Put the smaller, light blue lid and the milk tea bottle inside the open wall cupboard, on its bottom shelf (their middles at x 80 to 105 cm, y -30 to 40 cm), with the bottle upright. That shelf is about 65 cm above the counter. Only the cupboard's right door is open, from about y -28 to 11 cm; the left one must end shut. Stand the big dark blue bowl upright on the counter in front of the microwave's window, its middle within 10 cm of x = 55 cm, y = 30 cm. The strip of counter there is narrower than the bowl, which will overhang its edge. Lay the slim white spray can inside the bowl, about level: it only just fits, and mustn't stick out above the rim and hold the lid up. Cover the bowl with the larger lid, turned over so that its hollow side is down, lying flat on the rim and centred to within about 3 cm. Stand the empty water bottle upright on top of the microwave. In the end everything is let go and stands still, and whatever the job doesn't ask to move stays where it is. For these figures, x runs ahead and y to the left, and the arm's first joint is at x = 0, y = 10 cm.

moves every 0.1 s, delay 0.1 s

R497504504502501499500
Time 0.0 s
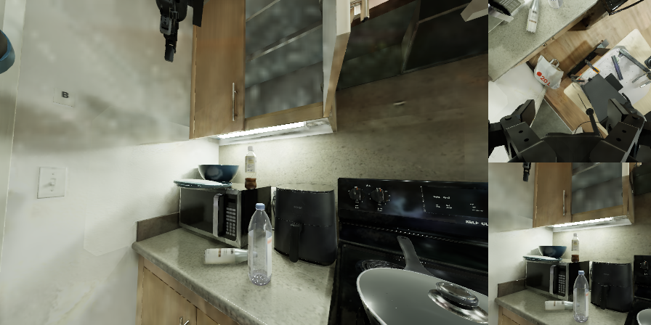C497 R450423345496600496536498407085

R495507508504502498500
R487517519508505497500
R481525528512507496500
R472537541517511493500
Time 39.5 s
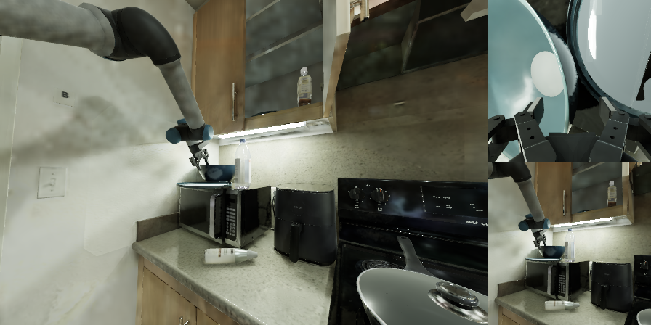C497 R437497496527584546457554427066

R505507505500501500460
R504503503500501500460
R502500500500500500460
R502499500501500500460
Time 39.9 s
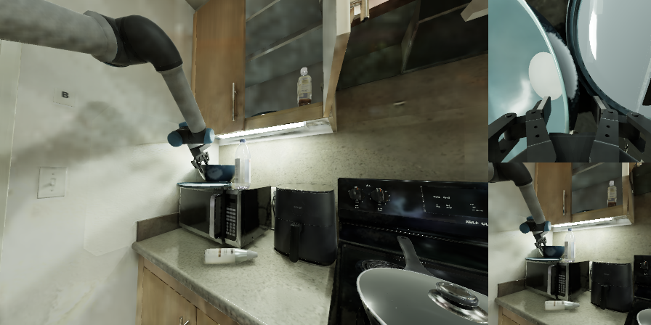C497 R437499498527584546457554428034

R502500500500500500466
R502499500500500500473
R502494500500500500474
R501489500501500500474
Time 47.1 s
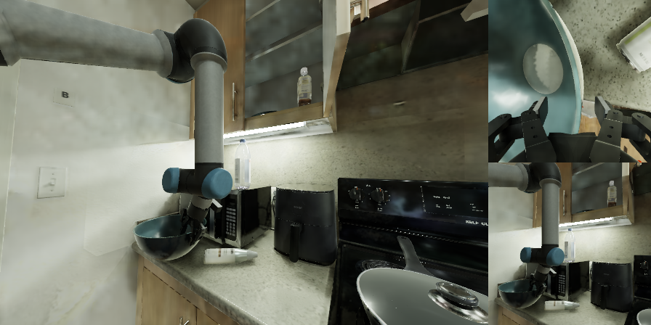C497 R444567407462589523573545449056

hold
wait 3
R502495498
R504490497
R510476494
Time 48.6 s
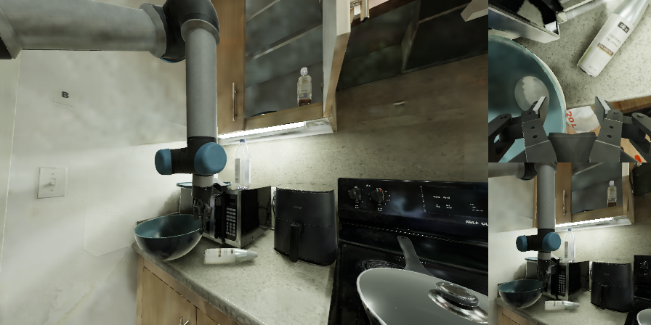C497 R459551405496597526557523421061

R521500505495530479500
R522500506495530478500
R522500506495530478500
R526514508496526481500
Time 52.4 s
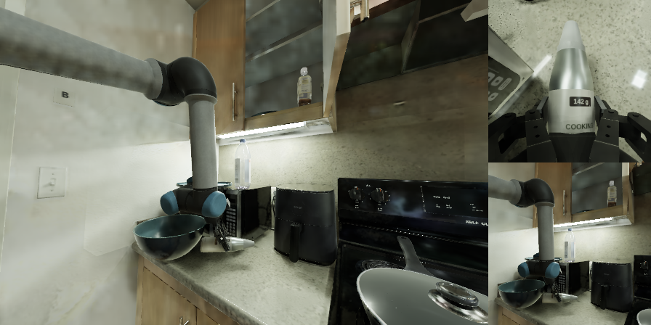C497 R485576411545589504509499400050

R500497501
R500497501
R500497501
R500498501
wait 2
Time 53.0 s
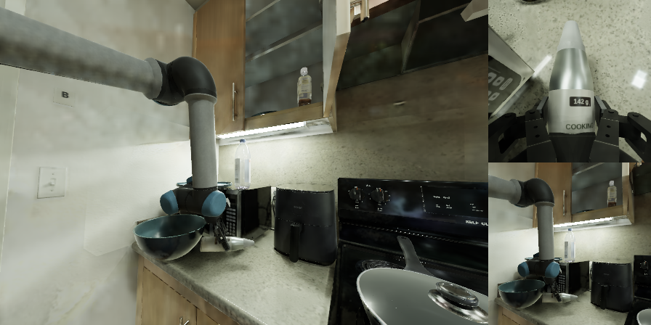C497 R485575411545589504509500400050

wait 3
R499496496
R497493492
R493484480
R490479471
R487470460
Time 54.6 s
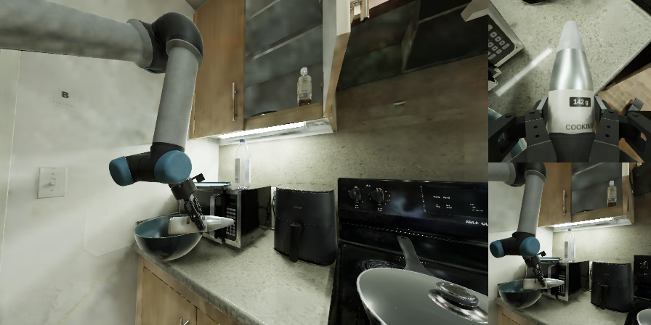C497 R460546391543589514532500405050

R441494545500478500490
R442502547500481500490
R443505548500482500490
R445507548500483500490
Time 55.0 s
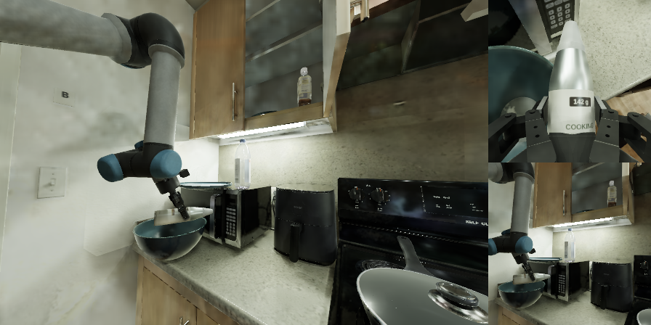C497 R439545407539589525554500416050

R445508547500483500490
R455515540499486500490
R464522534499489501490
R482532522499494501490
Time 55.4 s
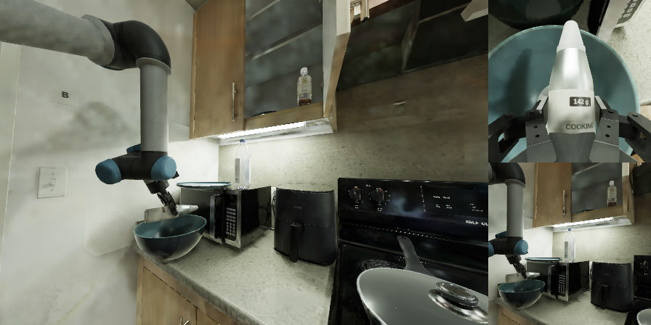C497 R422548423534589531568500427050

R492537515500496500490
R502540509
R504539507
R503531504
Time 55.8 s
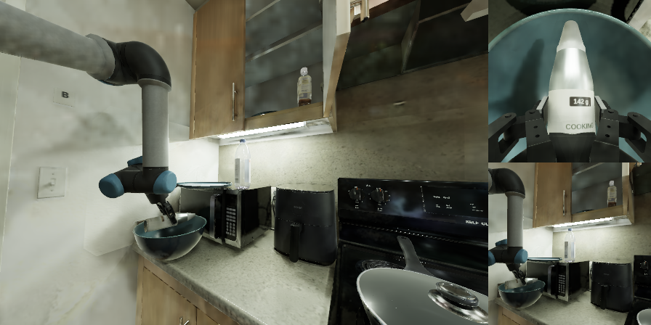C497 R421561428533589533571500429050

R502525502
R501517500
R501515499
R501509499499500501522
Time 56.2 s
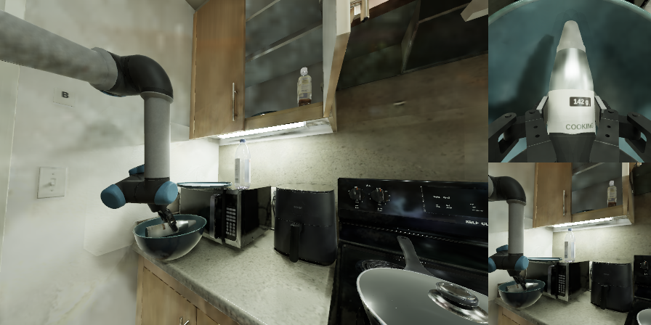C497 R421567428533589533571500429050

R501506499499500501522
R501503499499500500522
R501502499500500500516
R501502499
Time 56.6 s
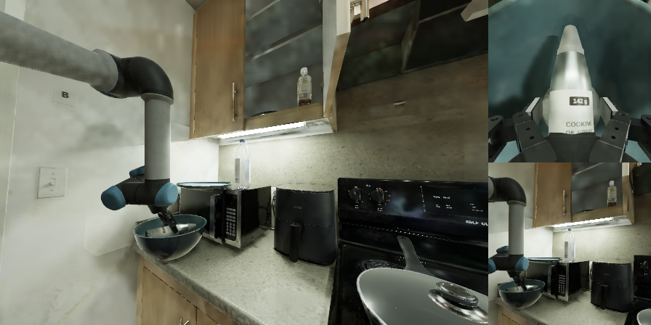C497 R421568428533589532571500429072

R501502499
R500502499
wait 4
R498495498
R497490496
R491476491
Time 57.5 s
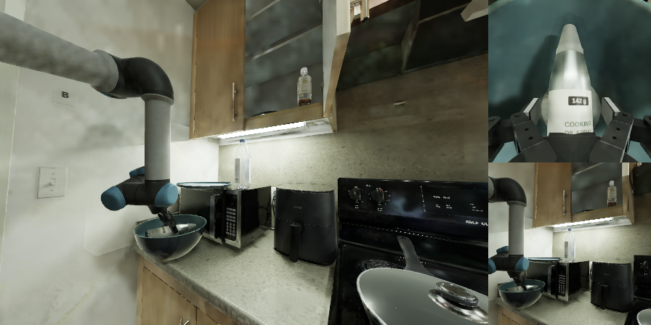C497 R421567427532589532571500429072

R487465489
R485451485504502501500
R487446484509504502500
R497450486520509506500
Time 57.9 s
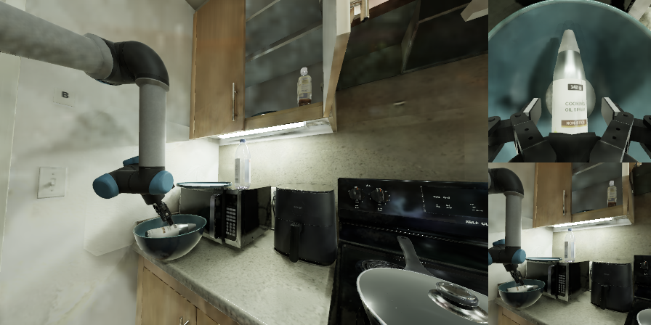C497 R417553422532588535569503428072

R505456490529513509500
R514464493536517512500
R516467492538518513500
R519470492539519513500
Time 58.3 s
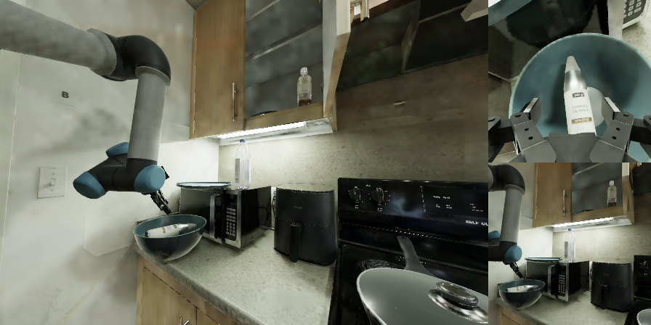C497 R420539419530572562552542426072

R519470492540519513500
R518470494539517515500
R516471496539516516500
R512475503536511519483
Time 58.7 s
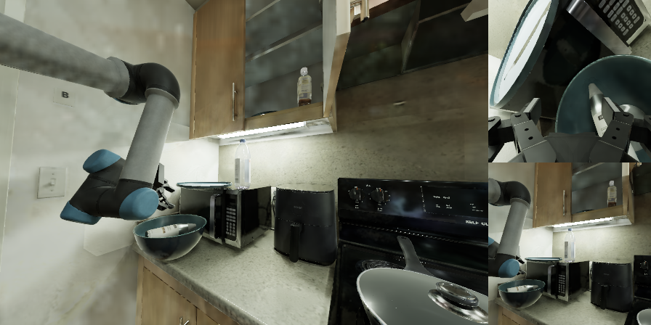C497 R426528417536542583526581448072

R508478508533507521483
R506483510527503519476
R504486509522502516491
R503492506515502511490
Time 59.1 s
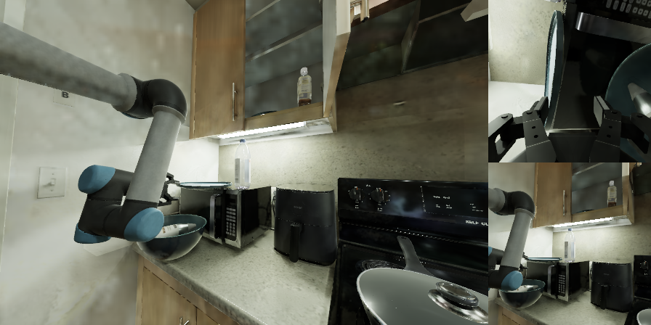C497 R429521420536518592502598480047

R502494504510501507500
R501497501504500503500
hold
hold
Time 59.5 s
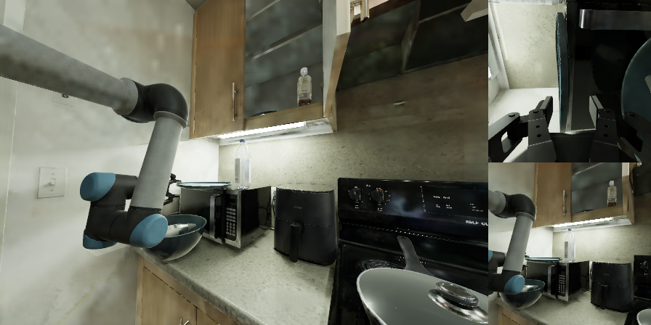C497 R429520421535513593496599488045

hold
hold
R503499506
R505499512
R509499523
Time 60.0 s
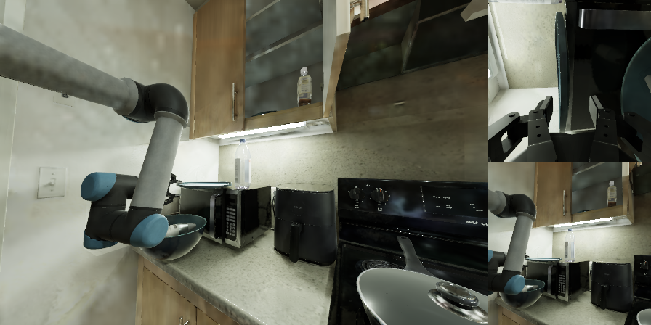C497 R430520423535513593496599488045

R511498530
R512497532
R511497528
R509497522
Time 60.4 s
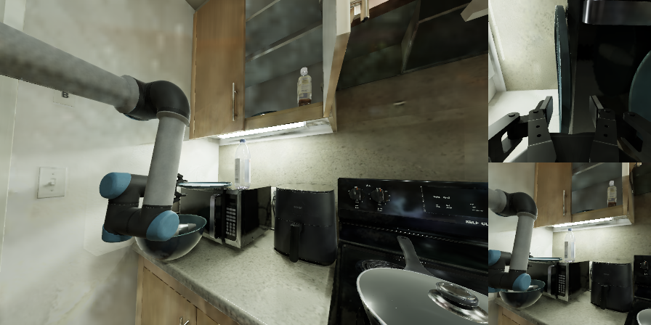C497 R433520433535513593496599488045

R507498519
R504497511501500500460
R502497506501500500460
R500497501501500500460
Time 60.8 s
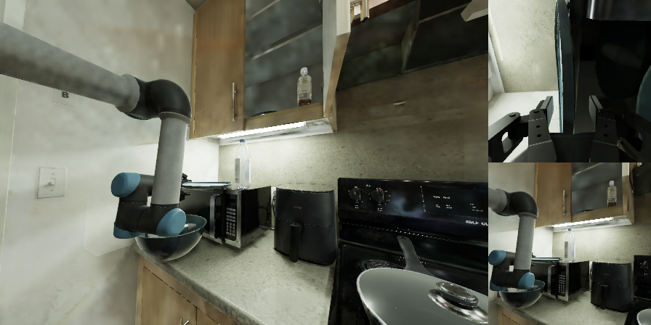C497 R435520437535512593496599488028

R500498501500500500472
R500493501500500500487
R500487501500500500492
R498476497501500500492
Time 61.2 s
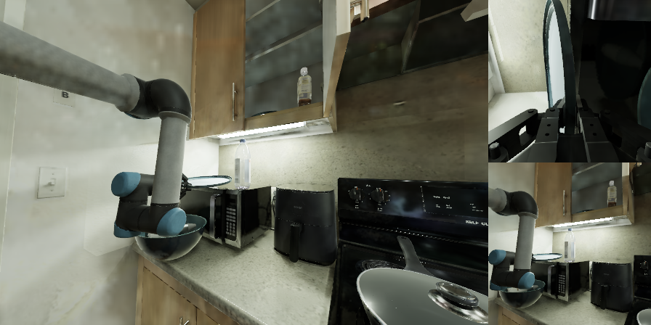C497 R435518437535513593496599488008

R497468492501500500492
R493465482
R490467476
R490476478
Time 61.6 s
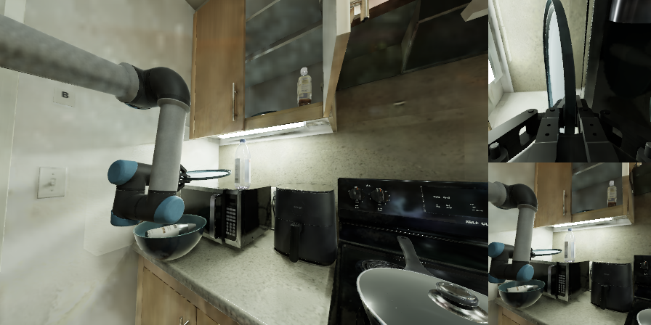C497 R433508432535512593495599489008

R493482485
R496491493
R498495497
R499498500
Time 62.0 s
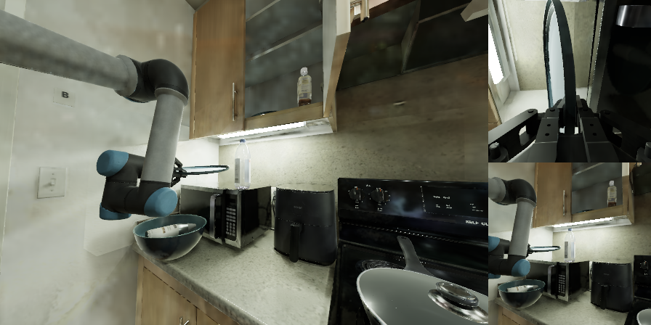C497 R432504428535512593496599489008

R499498500
R499498500
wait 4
R500498499499498501492
R500497498498496502492
R501494495497491504492
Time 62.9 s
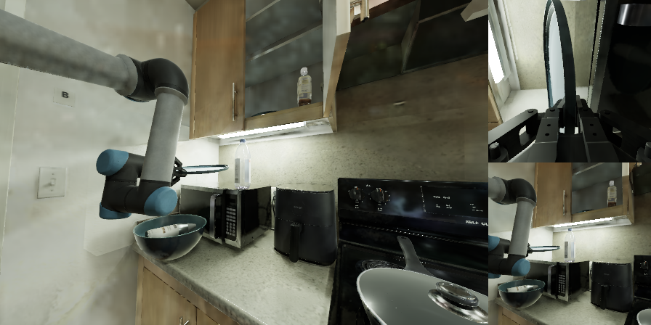C497 R432503428533513594495599488008

R502491493496487505492
R502486489494481509492
R501483486493477512492
R497479479492475521492
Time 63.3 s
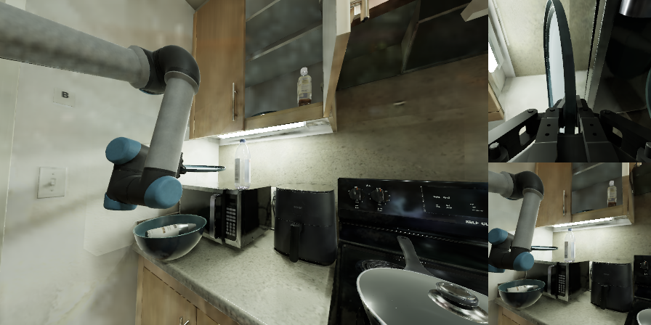C497 R431498424511522597488597480008

R493476474491475526492
R487476470489478533492
R485478470488481536492
R487485473486487539492
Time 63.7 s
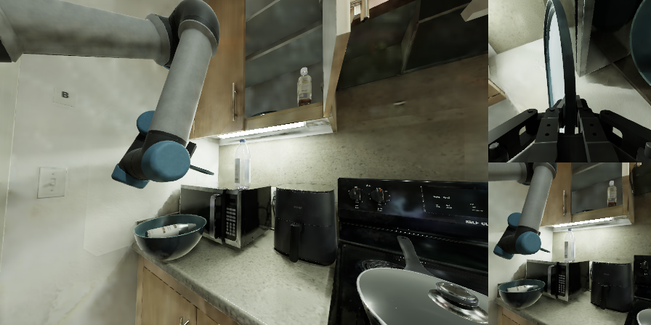C497 R427490414473530591462584461008

R491490477484490539492
R498500485481495538492
R502506490479497537492
R507513495477499536492
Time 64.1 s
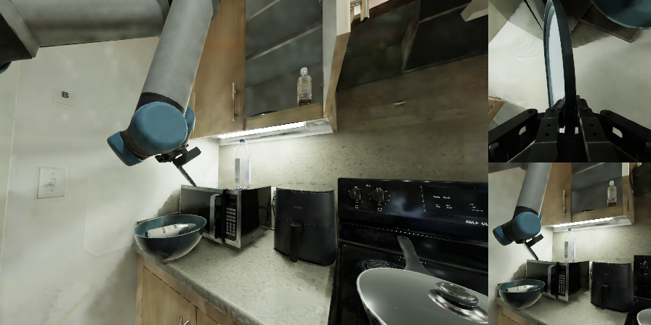C497 R425489408450531581434546441008

R509515497476500536492
R511516499475501536492
R512515500475501535492
R513515500476501535492
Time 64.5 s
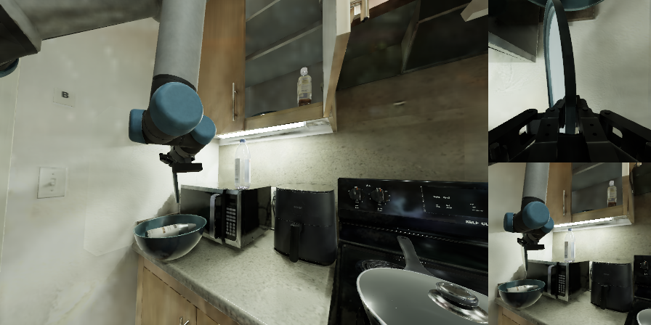C497 R428495407436529571425492435008

R513515500476501535492
R513518501476501535492
R514521502475500535492
R516530505474499534492
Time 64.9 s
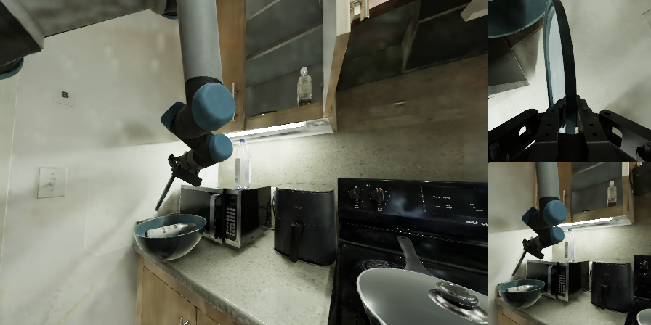C497 R431501407425519564439442446008

R518538506473499534492
R519548509474498531492
R520553510474497530492
R519554511476496526492
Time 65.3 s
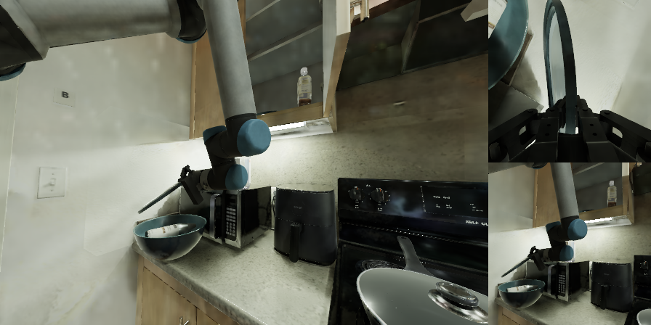C497 R438516410418507557471409470008

R517553510478496524492
R513544508482497519492
R511537507485497516492
R507524504490498511492
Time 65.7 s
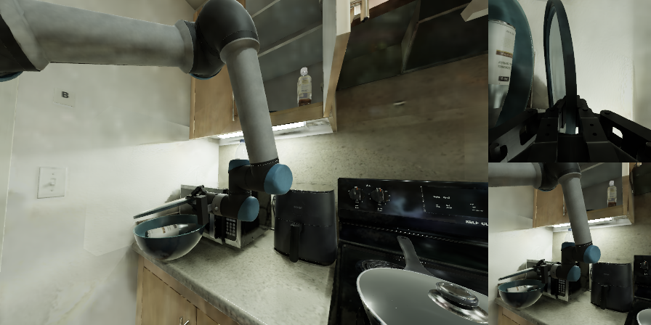C497 R443532413415499553496400493008

R504518503494499508492
R501508500497500504492
R500505500
R500502499
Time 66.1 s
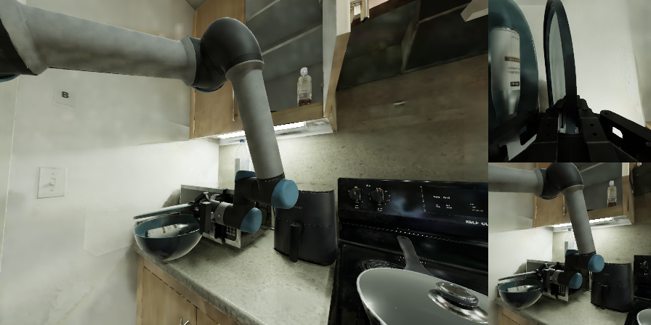C497 R444536414415497552503400498008

hold
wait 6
R500505500
R501510500
R502514499
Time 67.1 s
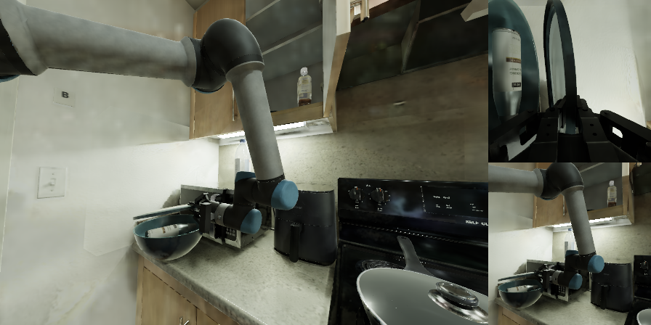C497 R444538414415496552503400499008

R502514499
R503509498500500499517
R504503498500500499517
R504502498498500495524
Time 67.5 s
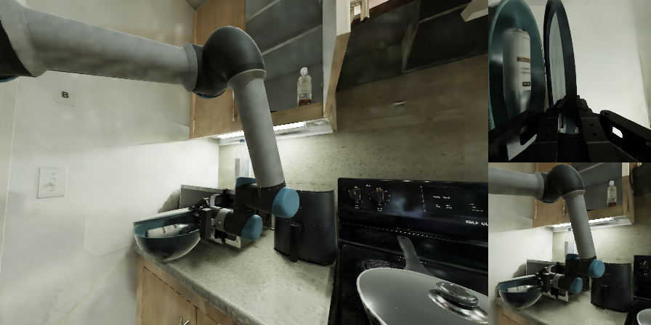C497 R445542413415497552503400499017

R502504499495500491515
R502509499491500485515
R502511500489500482509
R502513500488500480516
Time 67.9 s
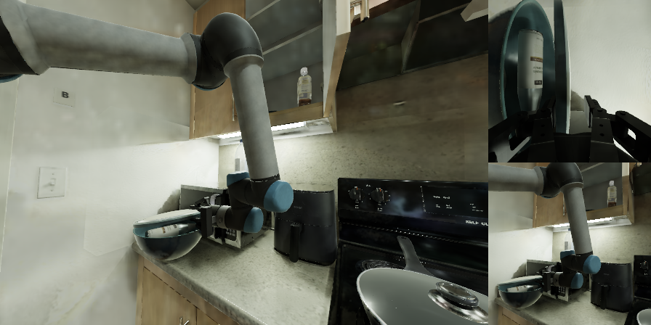C497 R446545413416515551487401507040

R501513500487500480509
R503511499487500481520
R504508498488500481513
R506506497490500482529
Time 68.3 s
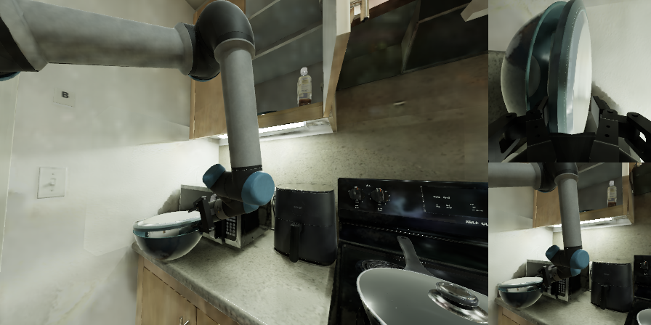C497 R447550412423543547464410522060

R507505496490500483518
R505514497494500490521
R501522499497500496509
R496527503500500500507
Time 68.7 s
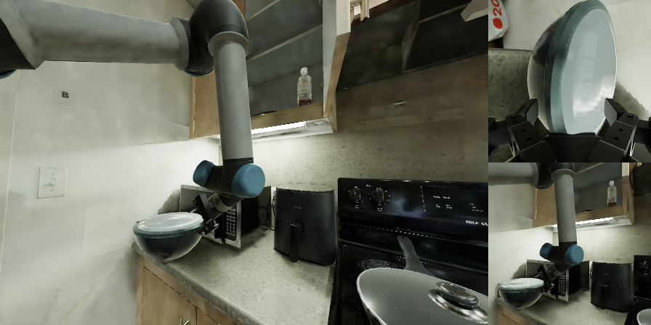C497 R449555411430557543451418530082

R493524505
R491518506
R490514505
R494506504
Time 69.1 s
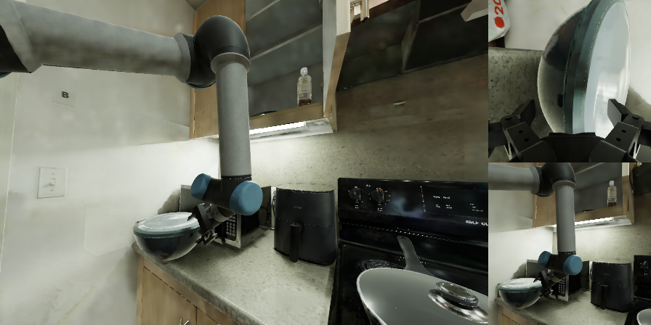C497 R447563412430557543451418530085

R497502502
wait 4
R500495500
R501490500
R509480495
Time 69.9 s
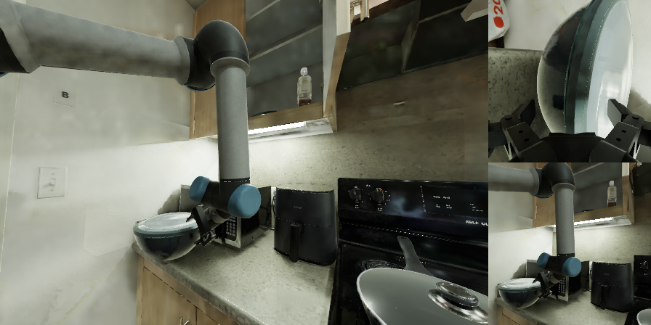C497 R446562413430557542451418530085

R517474490
R529466483
R535463479
R535465479
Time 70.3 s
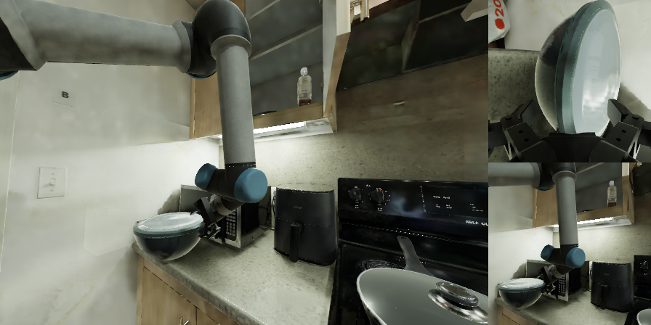C497 R454552408430557542451418530085

R530470481
R520480487
R514486491
R506494496
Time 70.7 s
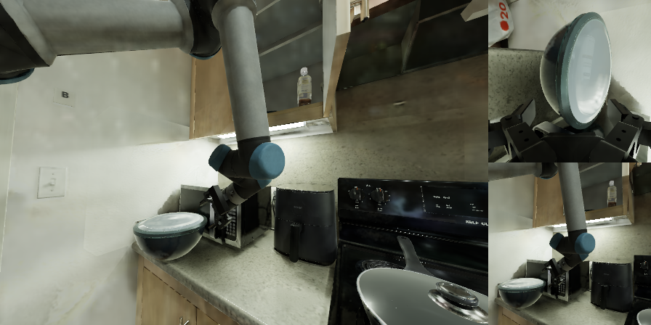C497 R463544403430557542451418530085

R503497498
hold
hold
hold
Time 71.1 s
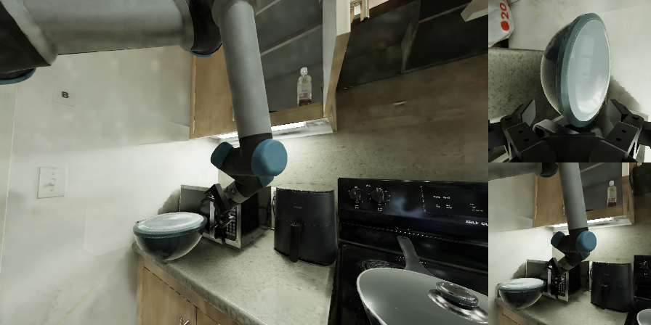C497 R463543402430557543451418530085

hold
hold
hold
hold
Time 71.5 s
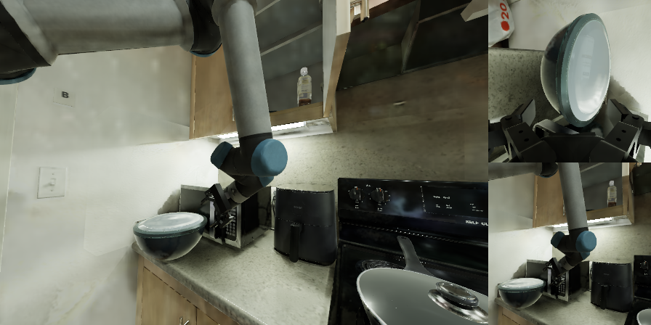C497 R463543402430557543451418530085

hold
hold
hold
hold
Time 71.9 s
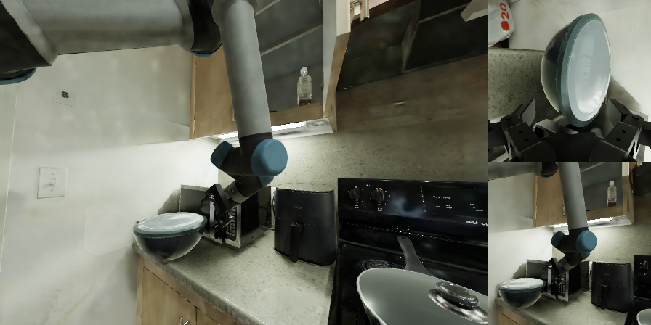C497 R464543402430557543451418530085

hold
hold
